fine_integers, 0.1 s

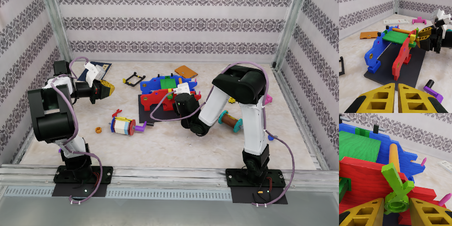R 333 -60 91, 98 5 -20, 10 -96 26, 25. L 267 225 188, 49 -82 -29, -86 -51 0, 0. Camera -534 -14 820, 73 2 -69, 2 -100 0
33342,-5990,9126,22958,3704,18956,2502,26687,22490,18843,18594,-10634,13744,0

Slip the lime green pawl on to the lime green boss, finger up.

33546,-5934,9312,23307,3951,18771,0,26694,22492,18858,18571,-10641,13756,0
